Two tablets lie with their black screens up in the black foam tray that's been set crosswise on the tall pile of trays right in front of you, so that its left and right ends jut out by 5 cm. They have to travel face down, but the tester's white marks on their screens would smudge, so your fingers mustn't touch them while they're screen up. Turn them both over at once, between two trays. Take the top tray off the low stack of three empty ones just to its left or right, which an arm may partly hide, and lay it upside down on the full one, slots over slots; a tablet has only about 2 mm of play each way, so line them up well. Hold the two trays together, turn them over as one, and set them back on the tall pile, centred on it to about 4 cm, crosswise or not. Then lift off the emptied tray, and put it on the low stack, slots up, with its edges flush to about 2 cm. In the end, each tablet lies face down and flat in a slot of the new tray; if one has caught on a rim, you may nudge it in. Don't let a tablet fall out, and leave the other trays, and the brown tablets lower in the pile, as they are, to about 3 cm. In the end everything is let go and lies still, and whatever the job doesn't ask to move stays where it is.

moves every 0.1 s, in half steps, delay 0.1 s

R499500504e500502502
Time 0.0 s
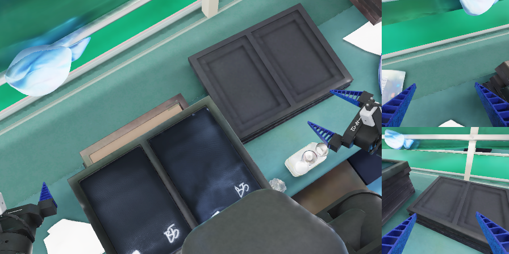C574 R580727333424529558560499580104e634672233 L401725280479557579596500526104e448712177

R498496518503504503500e500506508
R495492538507508506500e500514516
R493490556508512508500e500520525
R491488572508516510500e500526535
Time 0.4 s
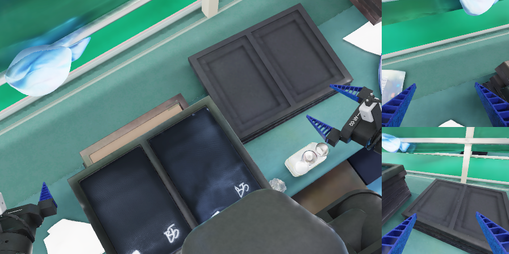C574 R580726338426525562564499577104e634674235 L401725280479557579596500526104e448712177

R490490584508520510500e500528541
R490492594508522510500e498532549
R491498599503524511500e495534556
R492506603500526510500e491534564
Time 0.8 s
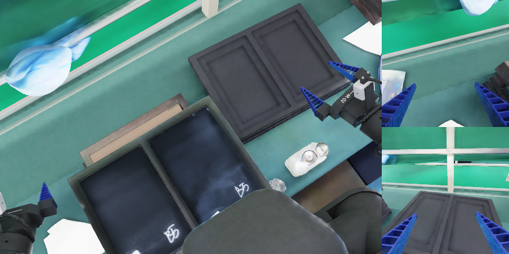C574 R579724358436516575576501565104e633680245 L401725280479557579596500526104e448712177

R490516602496528507500e489534569
R486526600493526504500e484530574
R482538592485524501500e481526578
R479548586480522497500e478522581
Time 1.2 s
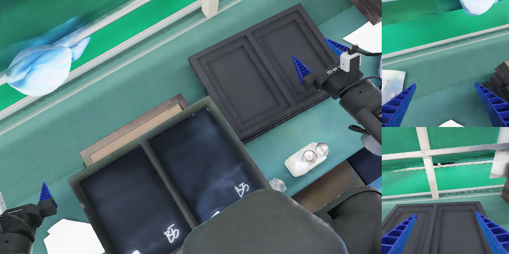C574 R578728376450518585586506550104e631685258 L401725280479557579596500526104e448712177

R472554573476520496500e474518582
R467562560471516491500e470514581
R463564544468510486500e469506579
R460560529465506483500e469498579
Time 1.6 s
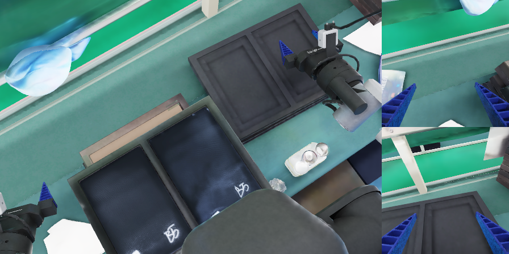C574 R573741390463537585593510536104e626688274 L401725280479557579596500526104e448712177

R460556513463502483500e467492576
R461550501463498481500e466486572
R466542488464496479500e468482566
R468532478464492479500e469478562
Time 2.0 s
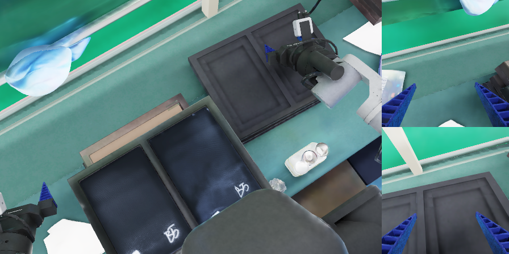C574 R565754391472566570594506532104e619686290 L401725280479557579596500526104e448712177

R472522471464488479500e470474557
R481510467468488480500e471472551
R486502464470488480500e475472543
R489498462471488483500e477474538
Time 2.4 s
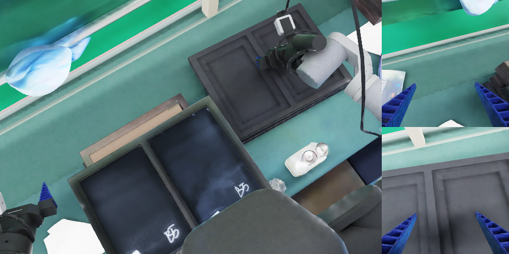C574 R561757384477583551592502538104e614681300 L401725280479557579596500526104e448712177

R490490465477488486500e480474532
R495488468480490489500e486476523
R498488473484490490500e487482520
R500490482487492493500e490486514
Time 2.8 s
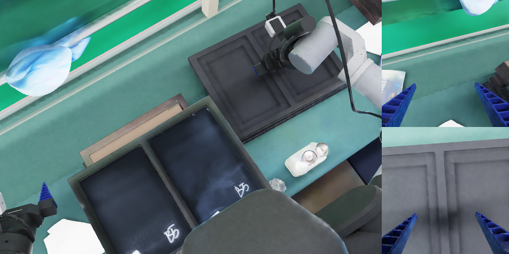C574 R559756377482592535589500545104e610677305 L401725280479557579596500526104e448712177

R500494490493496496500e494492509
R500496498e497496503
hold
hold
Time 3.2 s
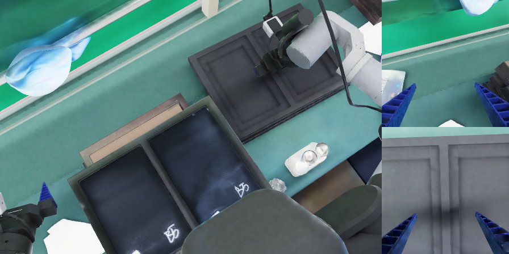C574 R559755375484594530588500548104e609675307 L401725280479557579596500526104e448712177

hold
hold
R502504500500500500460
R502506500500500500460
R500508498500500500460
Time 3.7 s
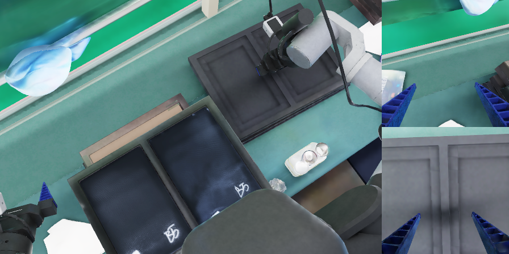C574 R559755375484594530588500548081e609675307 L401725280479557579596500526104e448712177

R499508498500500500466
R500508498500500500478
R498508500500500500491
R500510498
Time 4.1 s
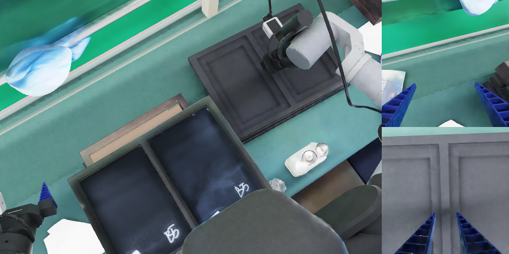C574 R559756375484594530588500548037e609676307 L401725280479557579596500526104e448712177

R500508500
R500508500
R500510500
R500510498
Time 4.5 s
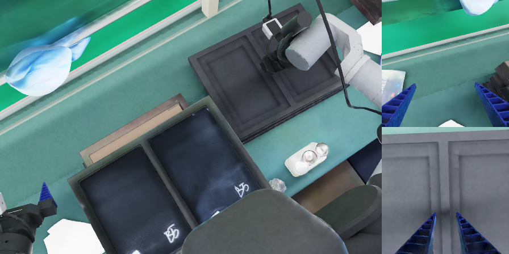C574 R559758375484594530588500548037e608676307 L401725280479557579596500526104e448712177

R500508498
R500508500
R500508500
R500510500
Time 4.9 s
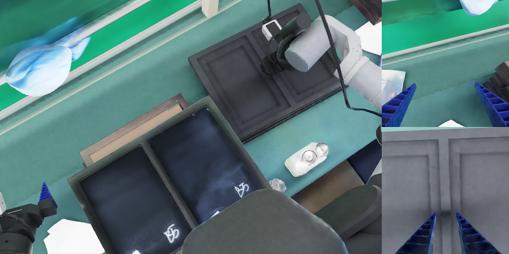C574 R559759374484594530588500547037e608677307 L401725280479557579596500526104e448712177

R500508500
R500508498
R500508500
R500510500
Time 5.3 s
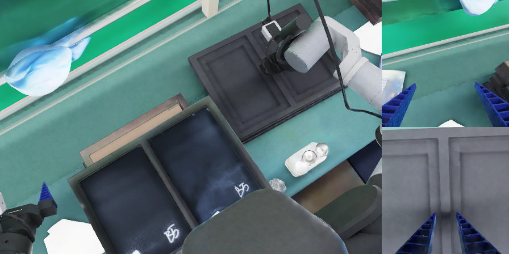C574 R559760374484594530588500547037e608678307 L401725280479557579596500526104e448712177

R500508500
R500506500
R500506500
R500508500
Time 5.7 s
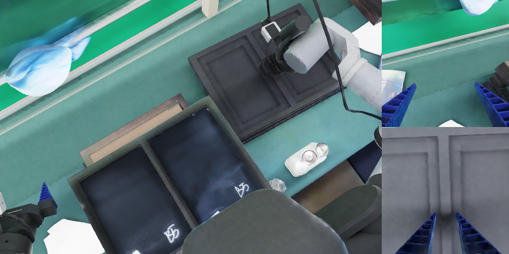C574 R559761374484594530588500547037e608678307 L401725280479557579596500526104e448712177

R500508500
R500508500
R500508500
R500508500
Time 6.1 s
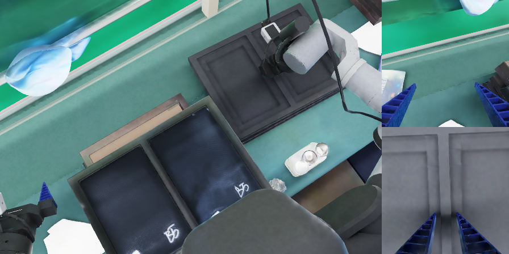C574 R559762374484594530588500547037e607679307 L401725280479557579596500526104e448712177

R500508500
R500508500
R500500500
hold
R500500498
hold
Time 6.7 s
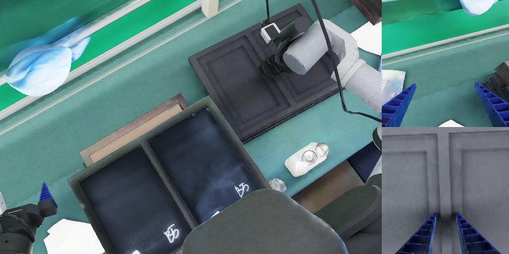C574 R559763374484594530588500548036e607679306 L401725280479557579596500526104e448712177

R502498500500500500471 L502498500500506498472
R502498500500500500471 L504496501499512496472
R500498500500500500483 L500494500497520495483
R500498500500500500487 L501492502497526495500
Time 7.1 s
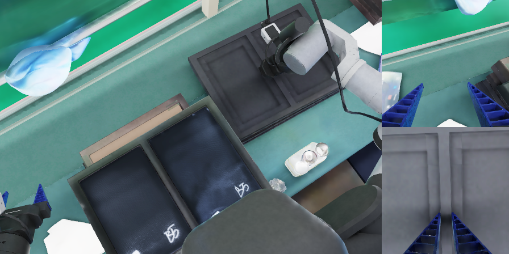C574 R559763374484594530588500548021e607679306 L402724280486558580598497520077e445710177

R500498500500500500487 L500492500498526493500
R500500500500500500487 L502492500498526491500
R500486502 L505488503498526491500
R500474502 L507484506499526494500
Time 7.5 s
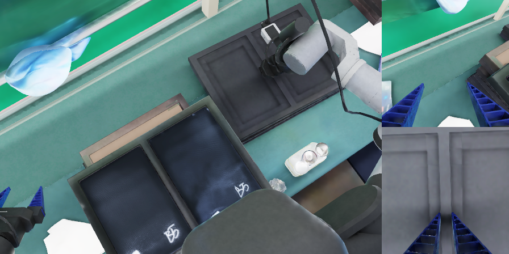C574 R560762374484594529588500548021e608678307 L404722280507559580600492497076e435704179

R497452503 L513474507499528494500
R495440503 L519468509498528493500
R497434505 L520464511498528493500
R497434503 L522466511498528491500
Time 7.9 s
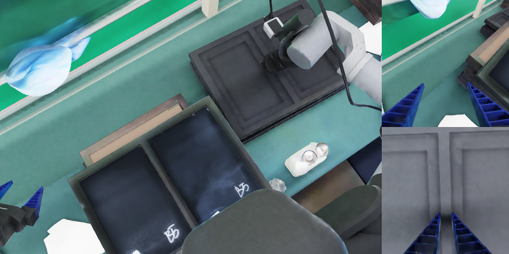C574 R560754374484594529588500548021e609674307 L407717282524559577597488479076e429699184

R497442503 L519470509498524493500
R495450505 L517476508498522493500
R495472503 L509486504499514496500
R495488503 L501496502e490488498
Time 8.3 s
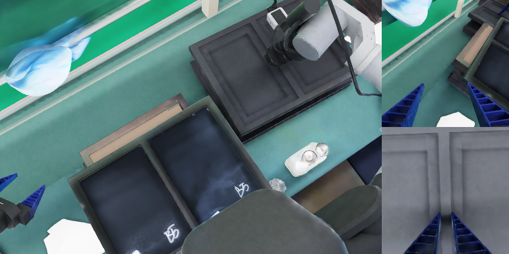C574 R560743374484594529588500548021e611669308 L411712283539559571592483464076e423694190

Le496494491
hold
hold
hold
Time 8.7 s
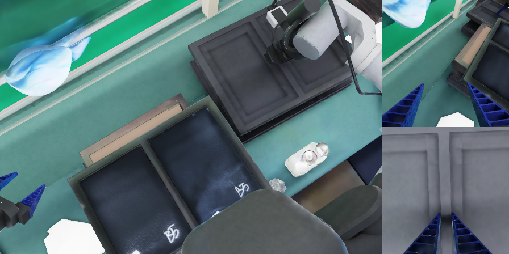C574 R559743374484594529588500548021e611669308 L411711283540558570591482463076e422692190

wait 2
L510496509501500496500e500500500
L543482533506500485500e499500506
L590464563507502469500e499500512
L633450579507504452500e497498520
L661438582502506439500e496498524
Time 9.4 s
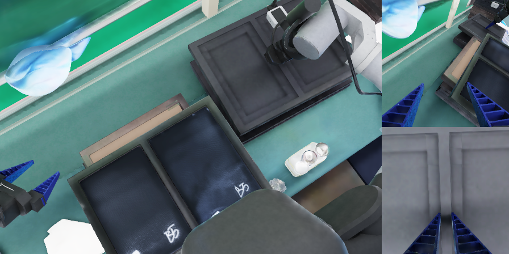C574 R559743374484594529588500548021e611669308 L424706292550548572587468462076e422692192

L677434569493506426500e498498526
L676434555485506418500e498498526
L664442537473506417500e498498524
L640454523465506422500e499496522
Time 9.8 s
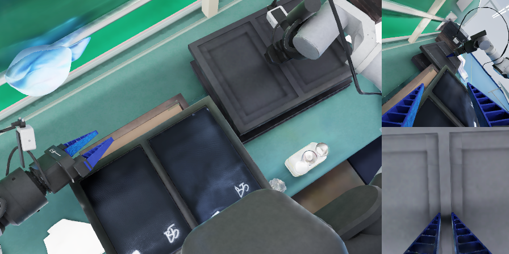C574 R559743374484594529588500548021e611669308 L459692305570518569554424465076e421692197

L611464516465506432500e498496518
L578482510467504449500e499496514
L546492505478502470500e498498508
L518496500492500490500e500498502
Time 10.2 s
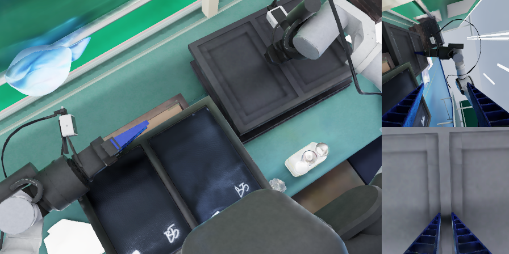C574 R559743374484594529588500548021e611669308 L480686309576500565512402486076e421692200

L504496501
hold
hold
hold
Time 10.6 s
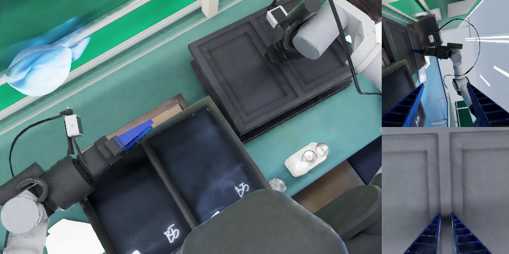C574 R559743374484594529588500548021e611668308 L480686309576500565511402487076e421692200

R505492503502502500490e504496499
R516470512505508503490e516482494
R529440524508512508490e530462487
R536406531514516512490e540442481
R537374534520518511490e543424475
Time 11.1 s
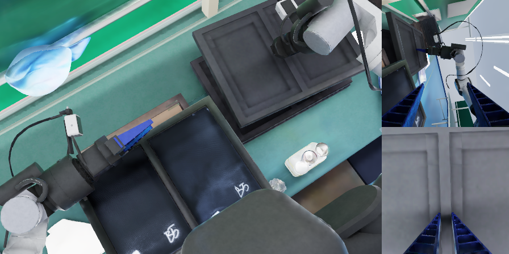C574 R563733377482592535591502542021e615663306 L480686309576500565512402487076e421692200

R522350528522514511490e540406472
R500336516524508510490e528390470
R469332501525502508490e513380470
R432344475521494505490e492376473
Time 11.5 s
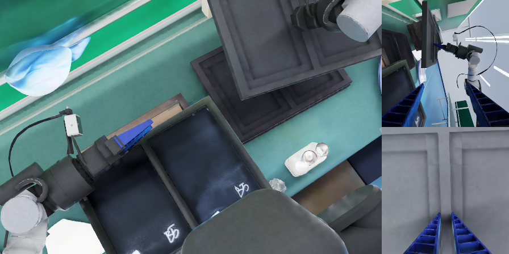C574 R565702382479584551594504533021e621643301 L480686309576500565512402487076e421692200

R397368450516486502490e472376479
R370404425509478498490e450382486
R357444402501472494490e434394492
R359484384496472491490e424410498
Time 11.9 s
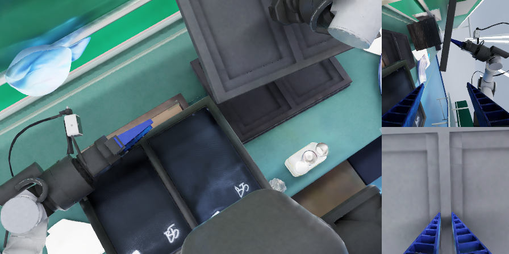C574 R543677370472578555590502544021e615619297 L480686309576500565512402487076e421692200

R370516374490472489490e419428503
R390538375486472488490e420446507
R418546388486478488490e430462508
R445542411488484491490e445476507
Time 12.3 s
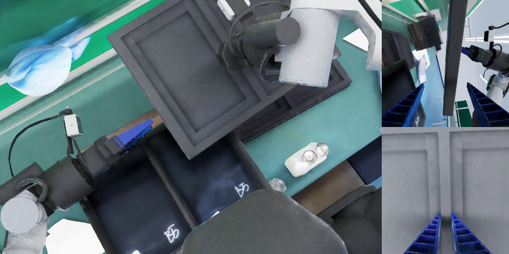C574 R518680345468584544580500560021e600605297 L480686309576500565512402487076e421692200

R470526445491490494490e468488505
R490510481497496497490e487496503
R499504498
hold
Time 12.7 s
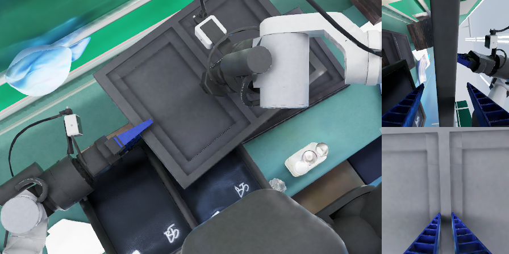C574 R512684336468587538576500565021e593602298 L480686309576500565512402487076e421692200

hold
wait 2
L500502500500500500460
L500502500500500500460
L500500500500500500460
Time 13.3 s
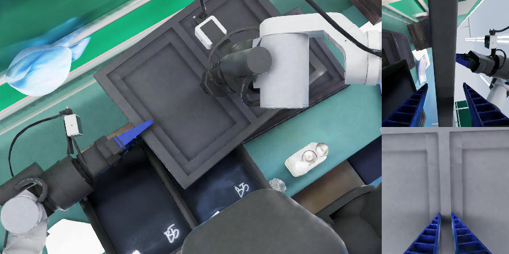C574 R512684336468587538576500565021e593602298 L480686309576500565512402487053e421692200

L500500500500500500466
L500500500500500500478
L500500500500500500485
L500500500500500500485
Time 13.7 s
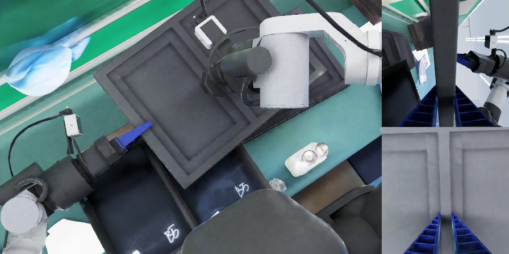C574 R512684336468587538576500565021e593602298 L480686309576500565512402487024e421692200

L500500500500500498485
R500498500500500500520
R500498500500500500520
R505488497498500500516
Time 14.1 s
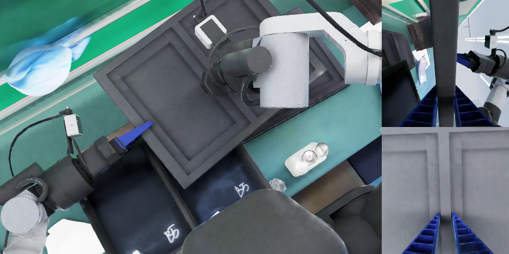C574 R512684336468587538576500564038e594602298 L480686309576500565512402486024e421692200

R508480494 L500498498498502500490
R509472498498504508500 L498498493493502496490
R512472501495508511500 L495500488491500494490
R516474502493510511500 L494500484490500491490
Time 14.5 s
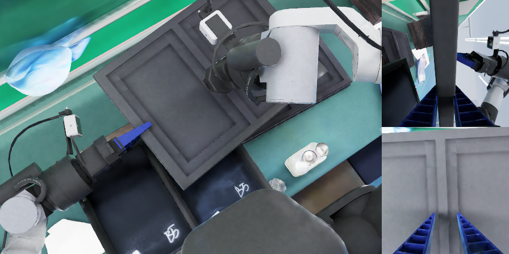C574 R514680336467587537578503563040e597603297 L480686308577500564510401489024e421691200

R514474503494508509500 L492500484490500491490
R513482507491510510500 L488500483488500491490
R514488512490512514500 L485500478486502488490
R515492514490512514500 L483500475486502488490
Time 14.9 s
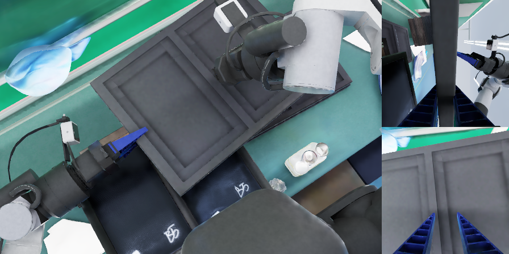C574 R516676337462586535581513557040e603607297 L478686305577500564503400498024e420690196

R514492512491512512500 L483502477486500488490
R510494509489512512500 L483502477486500490490
R510496509488512514500 L483500475486502488490
R510496509488512514500 L483500475486502488490
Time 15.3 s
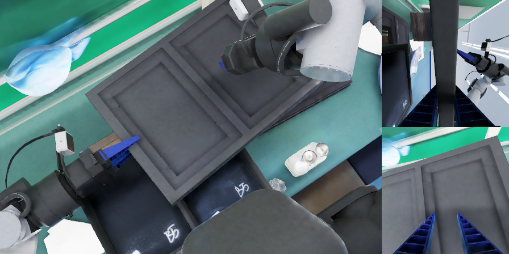C574 R519674340456584532584526547040e609612297 L474685299577500563493401508024e419688191

R510496509489512512500 L484502480486500490490
R506496508488512514500 L483502477486500490490
R507498506488514516500 L486500474485502486490
R505498503488512514500 L485500476484502488490
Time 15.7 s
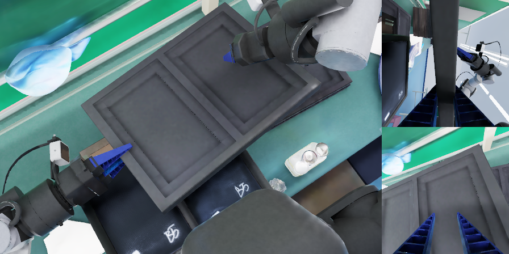C574 R521674341451582529585538537040e613617298 L471685295578500563485403519024e418686187

R503498503487512513500 L485500478482500488490
R501498502484514515500 L485500476481500485490
R501498502484514515500 L488502472483502486490
R500500500484516517500 L488502474482502488490
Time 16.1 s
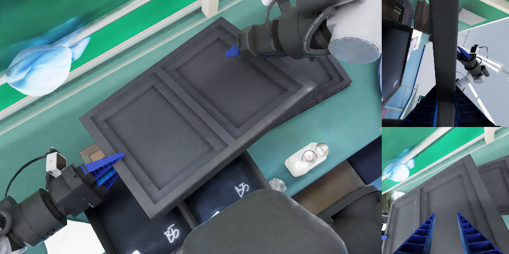C574 R521674342446580527584547526040e617621297 L468685291578500563477407529024e417684184

R499502498482516516500 L486500474480502487490
R499504496484514515500 L487500476484502488490
R500502498484514515500 L489498477484502488490
R500504498482514514500 L487498476482500488490
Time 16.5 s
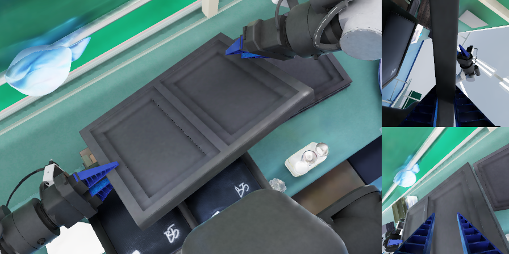C574 R521674342440576524579560509040e620627297 L465685285579501562468415542024e417680179

R501504496480514514500 L487498476482500488490
R501504496480514514500 L490498475482502488490
R501506496480514516500 L488496474483502486490
R501508496478516515500 L486496474483502486490e505496481
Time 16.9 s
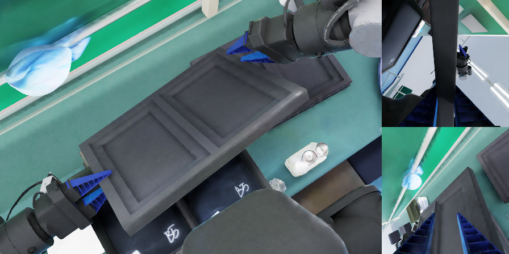C574 R521674341435573520574567494040e622631296 L463684281579501561461423551024e416677176

R503506497483512510500 L489498479486500490490e506502483
R501506494483512510500 L491496479486500490490
R502508492478514513500 L492494475482502488490
R502510492476514515500 L490494475481502485490
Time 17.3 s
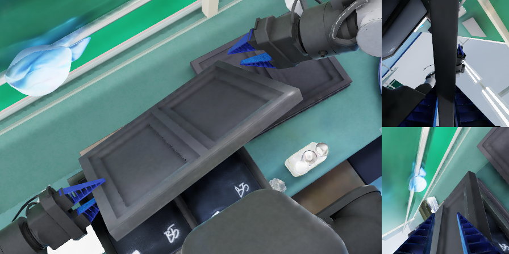C574 R522675340430570517566572478040e625636295 L460684277579501561455433559024e417676172

R504510493476514513500 L490494475481502485490e506498483
R504512493476514513500 L490494475479502485490e509502481
R504512491474514514500 L490492475479502485490
R505516489470516513500 L490492473479502485490
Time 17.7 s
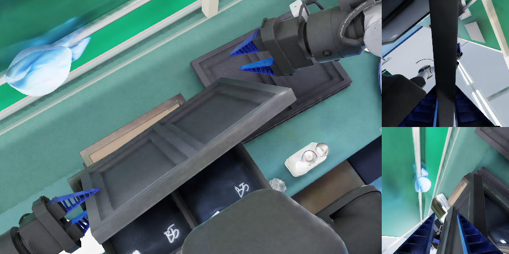C574 R523677339425565513556572459040e627641293 L458682272580501560449448569024e418674169

R504516491470516513500 L491494471477502484490
R505518489468516513500 L492494471476502482490e511500478
R507518487466516514500 L494494472474502481490e514508477
R507520487466516514500 L494494474476500482490
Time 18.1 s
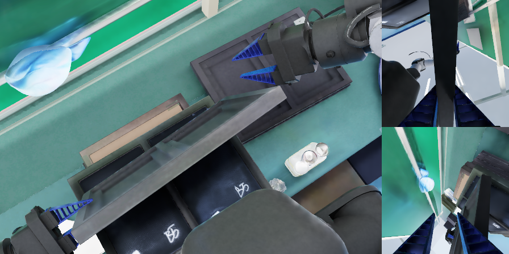C574 R524681337420560508543565438040e630646291 L456681266581501559445468577024e419671165

R507522489464516512500 L496496474475502484490
R507522487465514510500 L497498477474502481490
R507522487465514510500 L497500479474502481490e512510484
R507522487463514510506 L496502481473502483490e514520485
